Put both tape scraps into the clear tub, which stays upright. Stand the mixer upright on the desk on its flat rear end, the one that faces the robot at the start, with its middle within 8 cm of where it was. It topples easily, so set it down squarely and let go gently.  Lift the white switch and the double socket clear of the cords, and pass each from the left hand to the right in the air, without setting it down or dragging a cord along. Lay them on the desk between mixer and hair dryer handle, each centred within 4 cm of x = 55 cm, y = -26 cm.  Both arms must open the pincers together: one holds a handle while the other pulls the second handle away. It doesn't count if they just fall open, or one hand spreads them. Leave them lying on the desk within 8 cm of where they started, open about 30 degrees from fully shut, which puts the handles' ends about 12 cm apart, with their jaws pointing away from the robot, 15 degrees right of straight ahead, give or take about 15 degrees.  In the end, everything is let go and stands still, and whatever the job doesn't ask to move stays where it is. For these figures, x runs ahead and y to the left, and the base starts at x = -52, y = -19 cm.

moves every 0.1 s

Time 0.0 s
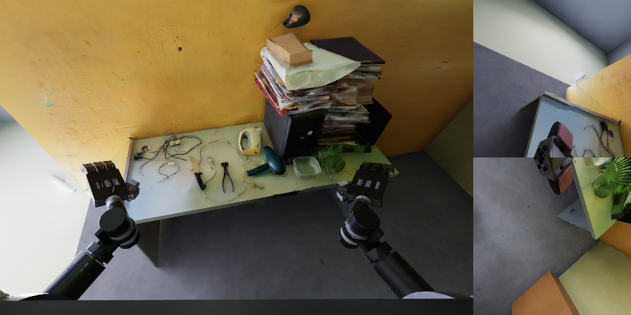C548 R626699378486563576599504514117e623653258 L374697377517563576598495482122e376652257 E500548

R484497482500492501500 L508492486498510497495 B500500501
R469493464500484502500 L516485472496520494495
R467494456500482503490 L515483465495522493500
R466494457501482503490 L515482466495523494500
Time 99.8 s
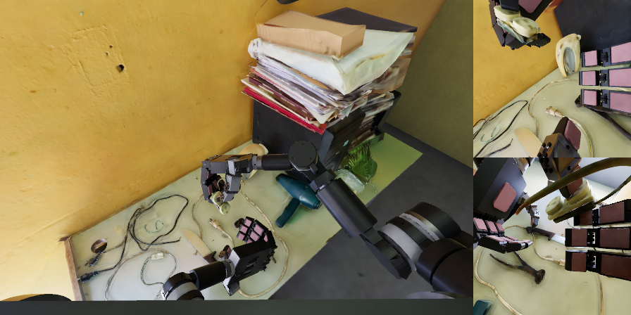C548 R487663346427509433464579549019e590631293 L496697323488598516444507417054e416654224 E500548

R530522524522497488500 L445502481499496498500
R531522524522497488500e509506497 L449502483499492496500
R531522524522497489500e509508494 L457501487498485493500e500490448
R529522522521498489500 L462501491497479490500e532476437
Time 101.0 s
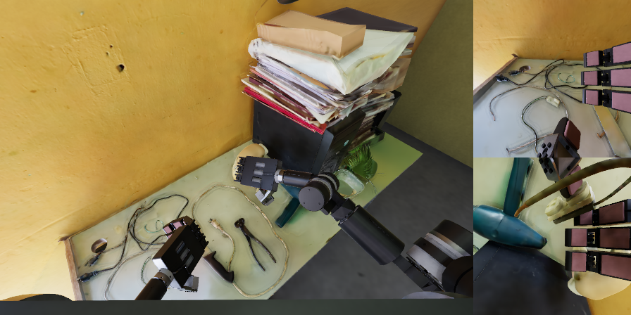C548 R526691378462591482479510597019e610642285 L447696311524597510534501406058e437629184 E500548

R530525521520498488500 L468500494497476488508e527478500
R529526519520497489500 L468500494497476488508e514480502
R521529514514498492500 L467500494498479487500
R510516504504500497500 L481497497498487495500
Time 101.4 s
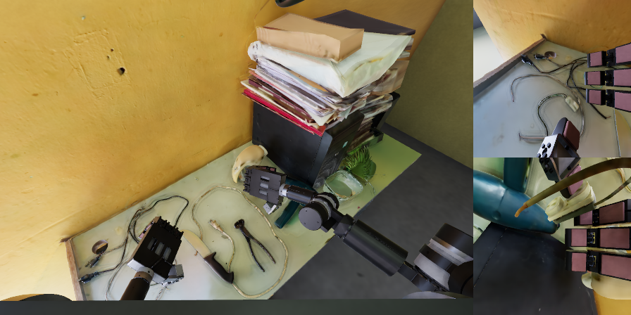C548 R538703388475597505478490597019e616643284 L436698314538591516558490419066e442623189 E500548

R507517504504499498500e498464510 L480499497499487494500e500476510
R505510504504499498500e497455515 L486497498498490495500e500472512
R503502501e492456514 L496497500496494500500e500474514
R500512501e477472503 L498511500496494499500e500486517
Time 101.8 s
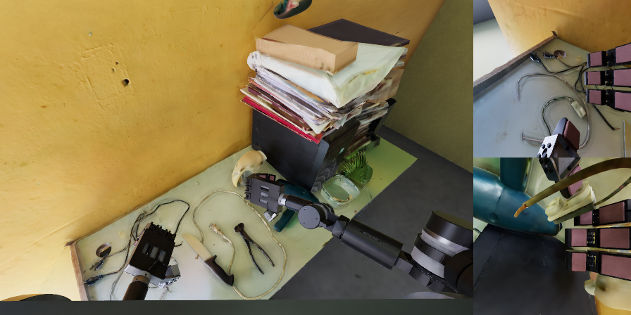C548 R532717391478597509475486596019e608640291 L423709314540590519568485428066e435626194 E500548

R500527499e458487493 L494526500496493498500e498498519
R496524498499501503500e465497492 L496516501499496499505
R493515496499502504500e479501495 L499503501500499499505
R496504497498502503500
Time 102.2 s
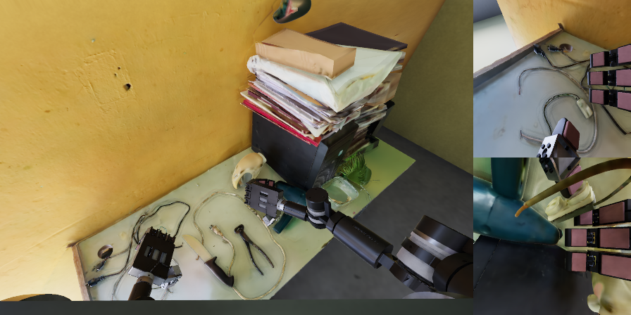C548 R532727388477597508477486596019e600641286 L422718311541589519571483432071e435629195 E500548

hold
hold
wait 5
Le491497500
hold
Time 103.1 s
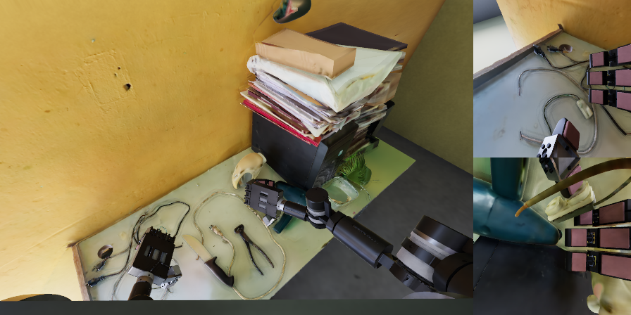C548 R532727388476597508476487596019e599641286 L422717311541589519571483432071e435628195 E500548

Re486488501 Le492497500
Re486488501 Le492497500
R498498499 L500498500
R499502499
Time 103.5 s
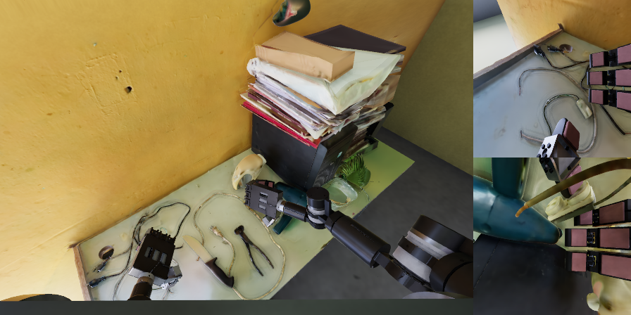C549 R538731389477597508476486596019e602642287 L427721311541589519571482432071e439632195 E500548

R500503499 L500502500
R499502499 L500502500
hold
hold
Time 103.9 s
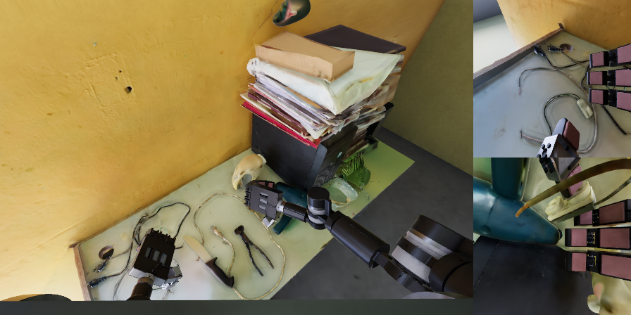C549 R538731388477597508477487596019e602642287 L427722311541589519571482432071e439632195 E500548

hold
hold
hold
R500507500e499506500 L500507500e499507500
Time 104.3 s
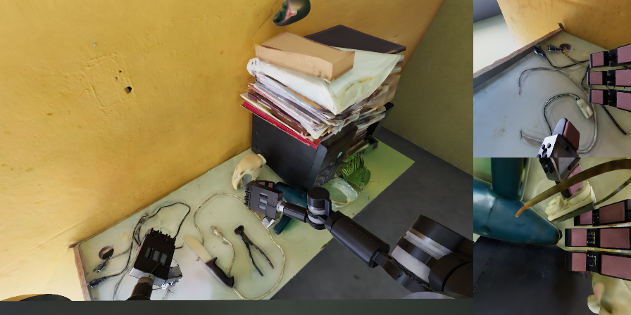C549 R538732388477597508476487596019e602642287 L427722311541589519571482432071e438632195 E500548

R500508500e500507500 L500508500e499508500
R500506500e500506500 L500506500e499506499
R500502501e501504500 L500503500e500504499
R500502500e502506499 L500503500e501504499
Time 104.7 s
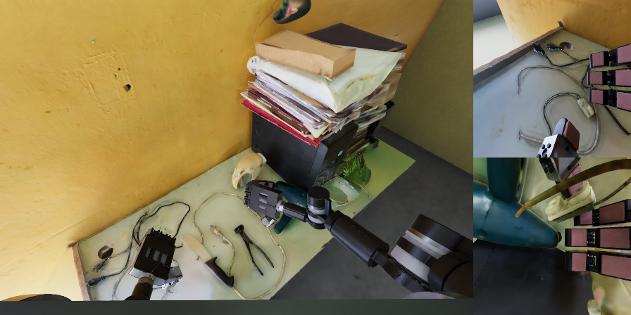C548 R532730388476597508476487596019e596640287 L422720311541589519571483432071e433631195 E500548

R500504500e501505499 L500503500e500504499
R500504500e500504500 L500503500e500503499
R500503500e501505499 L500503500e500504499
R501503500e501505499 L500503499e500504499
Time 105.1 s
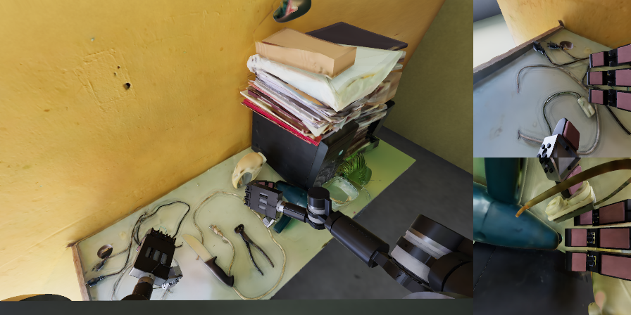C548 R532730388476597508476487596019e596640286 L422720311541589519571482432071e433630195 E500548

R500503500e501504500 L500503499e500503499
R500503500e501505500 L500503500e500504500
R501503500e500504500 L500504500e500504500
R500503500e500503500 L500503500e500504500
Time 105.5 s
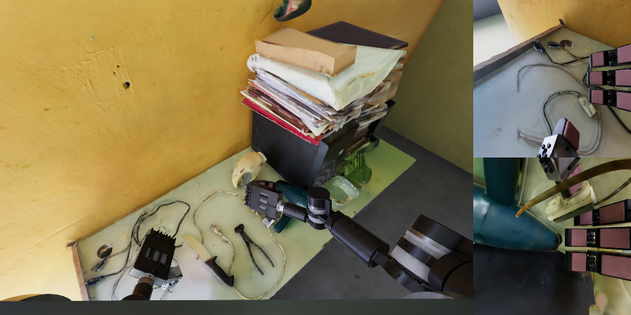C549 R536730388476597508476486596019e601640287 L427720310541589520572482432071e438630194 E500548

R500503500e500504500 L500503500e501504500
R500503500e502506499 L500503500e501504499
R500504500e501505499 L500503500e501504499
Re501504499 Le501503499
